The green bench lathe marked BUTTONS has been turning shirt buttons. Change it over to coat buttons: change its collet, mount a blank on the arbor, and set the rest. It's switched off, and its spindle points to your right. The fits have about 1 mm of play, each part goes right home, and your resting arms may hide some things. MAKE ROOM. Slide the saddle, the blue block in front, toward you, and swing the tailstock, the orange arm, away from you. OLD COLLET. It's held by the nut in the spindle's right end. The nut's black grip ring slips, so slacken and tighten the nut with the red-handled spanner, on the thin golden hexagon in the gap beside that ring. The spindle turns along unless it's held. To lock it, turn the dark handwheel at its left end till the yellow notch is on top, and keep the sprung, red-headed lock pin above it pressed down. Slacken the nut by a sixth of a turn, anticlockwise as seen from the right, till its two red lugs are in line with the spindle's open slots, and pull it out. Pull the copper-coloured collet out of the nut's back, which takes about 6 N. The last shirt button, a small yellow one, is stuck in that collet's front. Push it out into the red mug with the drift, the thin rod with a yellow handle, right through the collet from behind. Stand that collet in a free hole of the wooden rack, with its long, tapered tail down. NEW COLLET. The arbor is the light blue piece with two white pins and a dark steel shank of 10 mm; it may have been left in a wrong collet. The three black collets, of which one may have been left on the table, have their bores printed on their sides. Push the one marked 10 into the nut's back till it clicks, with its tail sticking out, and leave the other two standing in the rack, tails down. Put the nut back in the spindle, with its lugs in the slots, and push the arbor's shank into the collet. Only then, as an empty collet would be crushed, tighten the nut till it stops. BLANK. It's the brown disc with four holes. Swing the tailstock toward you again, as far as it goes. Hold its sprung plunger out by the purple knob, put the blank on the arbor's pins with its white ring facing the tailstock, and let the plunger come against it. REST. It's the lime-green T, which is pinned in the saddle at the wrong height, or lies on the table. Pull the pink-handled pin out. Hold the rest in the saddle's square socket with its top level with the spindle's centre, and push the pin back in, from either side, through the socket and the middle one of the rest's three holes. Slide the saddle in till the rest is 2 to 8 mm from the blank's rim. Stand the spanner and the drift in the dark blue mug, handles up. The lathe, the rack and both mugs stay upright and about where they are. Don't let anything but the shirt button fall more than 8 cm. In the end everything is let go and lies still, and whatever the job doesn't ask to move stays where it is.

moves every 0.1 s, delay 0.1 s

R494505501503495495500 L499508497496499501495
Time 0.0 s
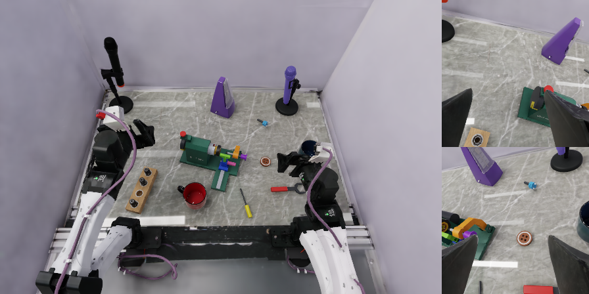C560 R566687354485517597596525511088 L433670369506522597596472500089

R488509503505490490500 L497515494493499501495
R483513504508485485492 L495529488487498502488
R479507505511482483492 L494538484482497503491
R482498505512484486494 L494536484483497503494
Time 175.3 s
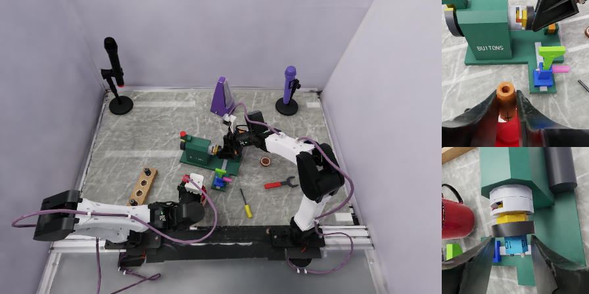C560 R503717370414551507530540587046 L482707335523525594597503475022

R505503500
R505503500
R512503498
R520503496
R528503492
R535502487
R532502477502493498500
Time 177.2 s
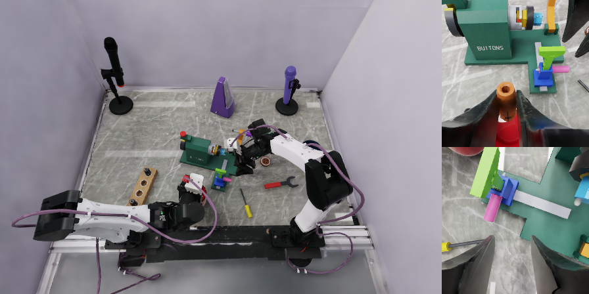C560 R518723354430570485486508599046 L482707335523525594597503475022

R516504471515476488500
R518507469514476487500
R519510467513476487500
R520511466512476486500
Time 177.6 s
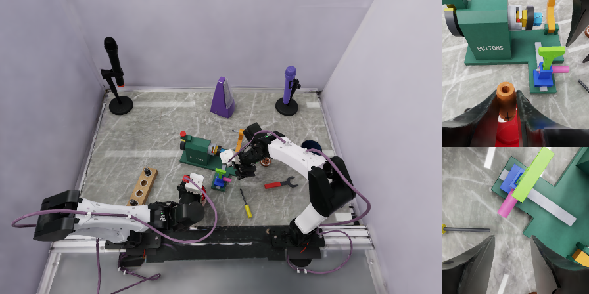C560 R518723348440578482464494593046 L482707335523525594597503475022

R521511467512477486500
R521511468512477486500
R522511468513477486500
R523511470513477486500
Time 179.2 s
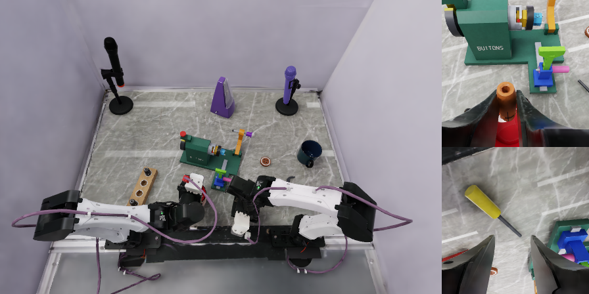C560 R525730320486599500403486519046 L482707335523525594597503475022

R523507493508491490500
R523507495507493490496
R523507495507493490500
R522507492507491490500
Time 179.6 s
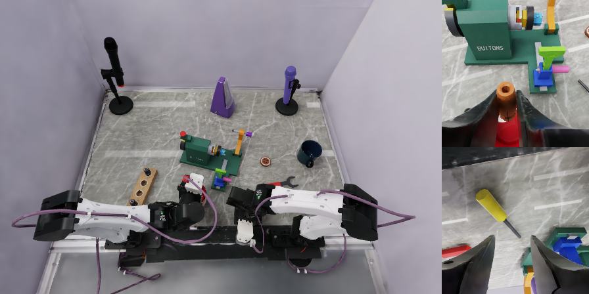C560 R526731317490599507401490508045 L482707335523525594597503475022

R523508491507491489500
R524508493507492490500
R523507496506495491500
R522506499504497492500
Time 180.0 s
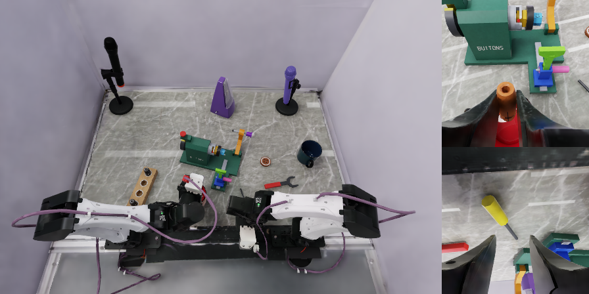C560 R527732314493599511400493498043 L482707335523525594597503475022

R521504501503499493500
R520504501503500493500
R520504501502500493500
R520504501502500494500
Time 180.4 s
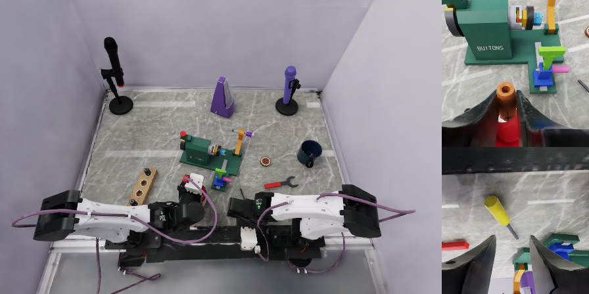C560 R527732314494599513400494497043 L482707335523525594597503475022

R517504500502500494500
R513503500501500496500
R506501500
R502501500
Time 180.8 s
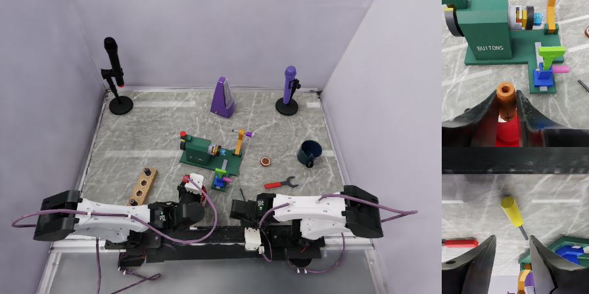C560 R532733314499599514400499496043 L482707335523525594597503475022

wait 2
R498507499
R497513498
R497517498
R494518499
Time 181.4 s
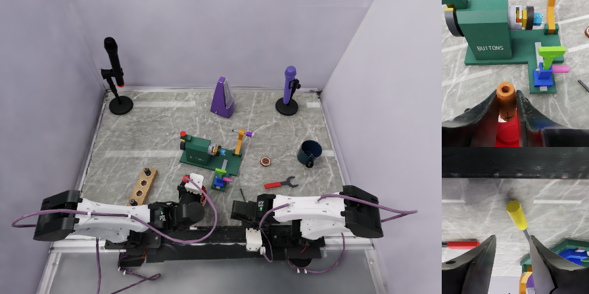C560 R533735314501599514400501496043 L482707335523525594597503475022

R492516500
R492511501501501503500
R492509501501501503500
R492509501500501503500
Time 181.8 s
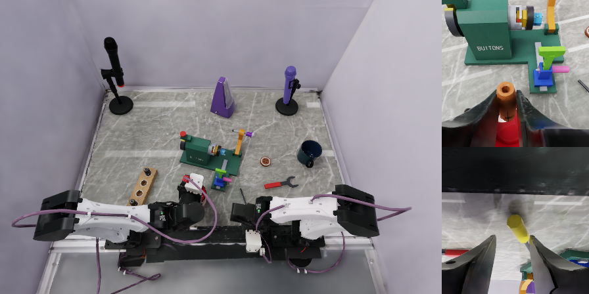C560 R533739314501599514400502495043 L482707335523525594597503475022

R493511500
R494512500
R494511500
R494508500
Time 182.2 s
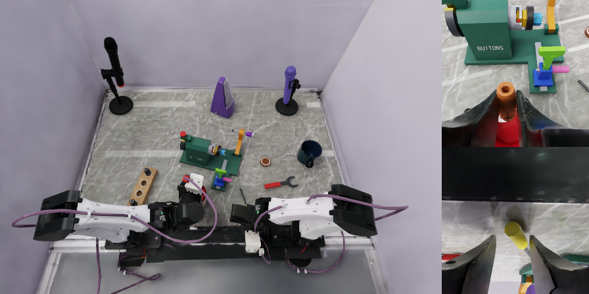C560 R533741314501599514400501495043 L482707335523525594597503475022

R494505500
R495503500
R495503500
R496503500
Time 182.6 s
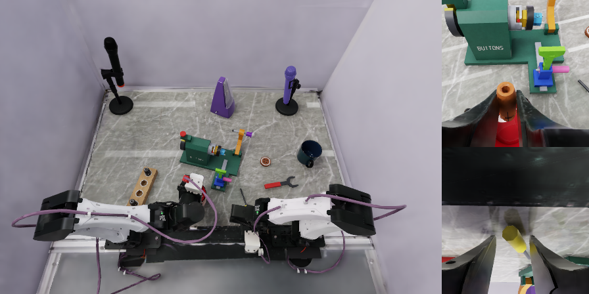C560 R532742314500599514400500495043 L482707335523525594597503475022

R497503500
R498502500
hold
hold
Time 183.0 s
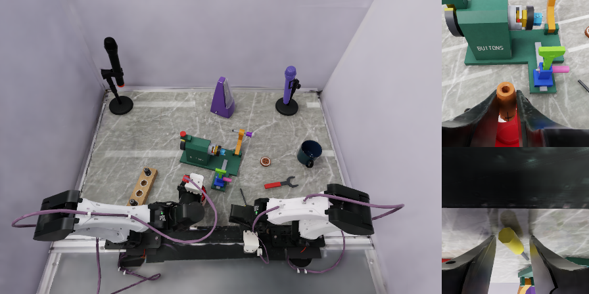C560 R532743314499599515400499496043 L482707335523525594597503475022

hold
hold
hold
R501500499500500500460
R501500499500500500460
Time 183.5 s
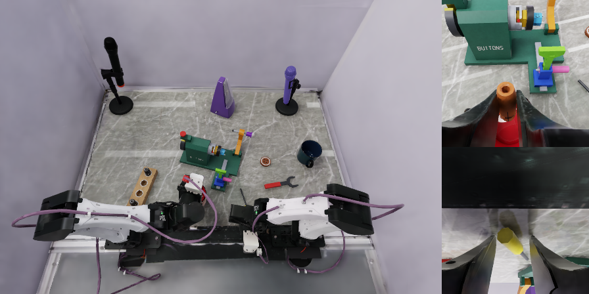C560 R531743314499599515400499496036 L482707335523525594597503475022

R501492499500500500472
R501485500500500500486
R500471500500500500486
R497457501499501501486
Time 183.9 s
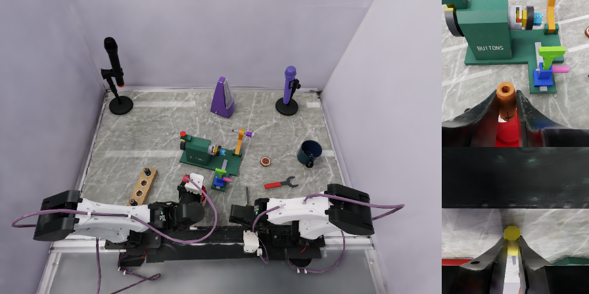C560 R532742314500599514400500497015 L482707335523525594597503475022

R490454503495506506490
R488460504491510509490
R490470504487514511490
R489474503485515512490
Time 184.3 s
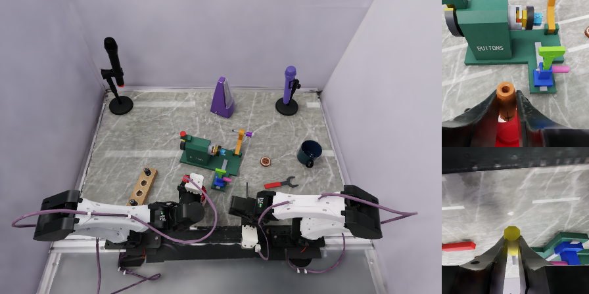C560 R530732316494599511400494503015 L482707335523525594597503475022

R484474502483516514490
R480471502483516517490
R477470502483516518490
R478470501483516518490
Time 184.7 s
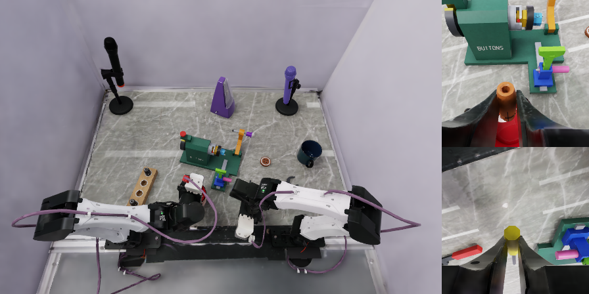C560 R528727318485599499404486523015 L482707335523525594597503475022

R477469500483516519490
R476469501483517519490
R476468501482517519490
R475467502483517520490
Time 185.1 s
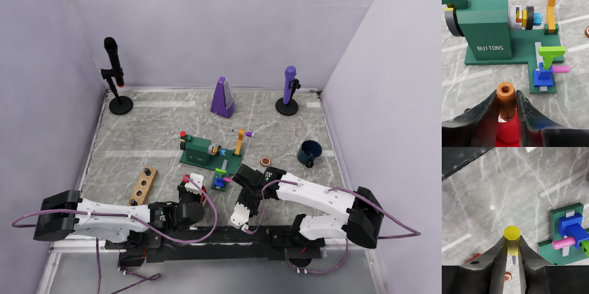C560 R524722321471595488413478543015 L482707335523525594597503475022

R474466502483517520490
R473467502483516520490
R471465504483517522490
R470463506484517523490
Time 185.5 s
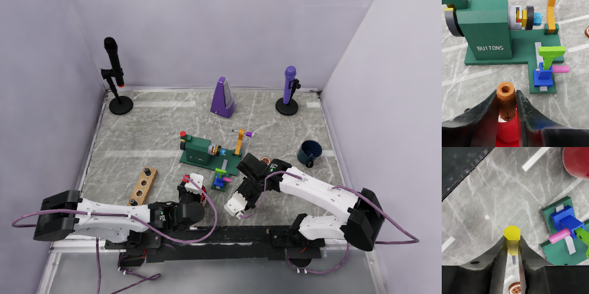C560 R520717322456588481426477563015 L482707335523525594597503475022

R469462507484517523490
R469460508485517523490
R468457509486517524490
R468456510486517524490
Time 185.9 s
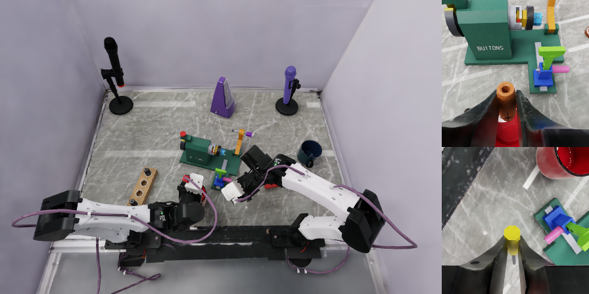C560 R516712324441578478444480580015 L482707335523525594597503475022

R469455510487517525490
R470454510487517525490
R471455509487517525490
R473459508486517524490
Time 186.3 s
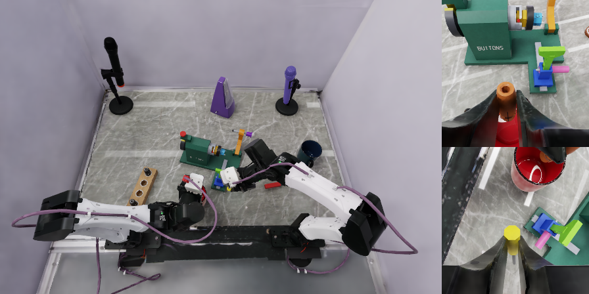C560 R510705327426564482464484592015 L482707335523525594597503475022

R475462507485517523490
R476461508485517522490
R476458510486517523490
R477456511487517523490
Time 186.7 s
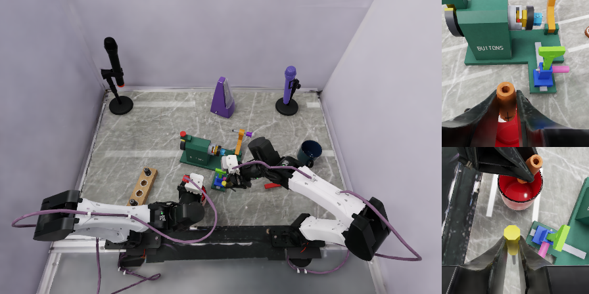C560 R505700329414551490485496599015 L482707335523525594597503475022

R477456511488517523490
R478456512488517523490
R477454513489518523490
R478453516490519522490
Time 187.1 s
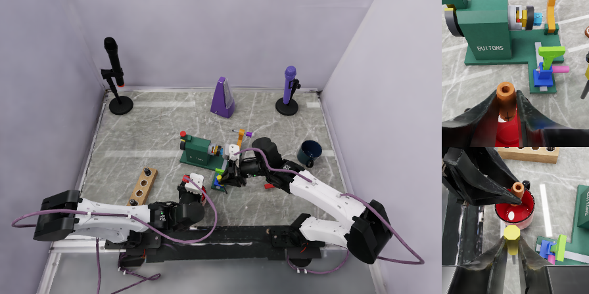C560 R501695331407537499503512599015 L482707335523525594597503475022

R472444518493517520490
R467436521495515518490
R460427526498512516490
R468434524502509514490
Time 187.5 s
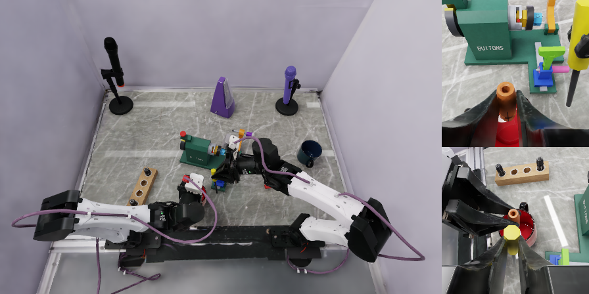C560 R494687334404528509517526595015 L482707335523525594597503475022

R467431525504507513490
R478452515504505510490
R482465510504503508490
R490480503504502506490
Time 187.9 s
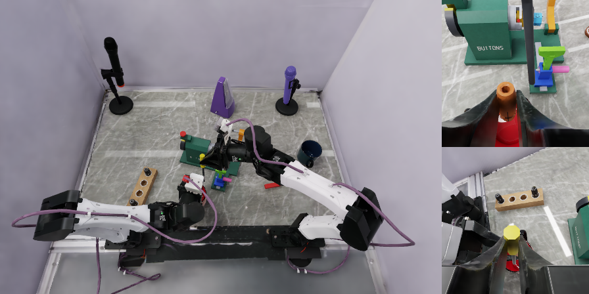C560 R486676341404522515521529593015 L482707335523525594597503475022

R493485501505501506490
R493487500506501506490
R493490500506501506490
R493491500505501506490
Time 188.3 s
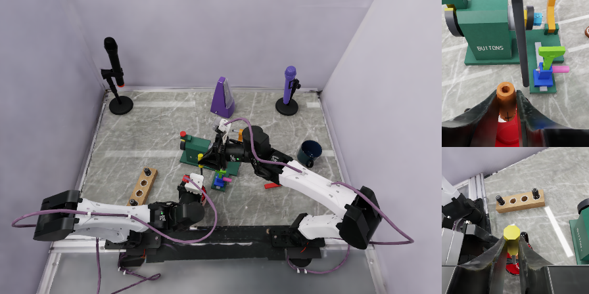C560 R485676340404522515522530593015 L482707335523525594597503475022

R494488502505501506490
R494484503506501506490
R495483503506500506490
R495483502506500506490
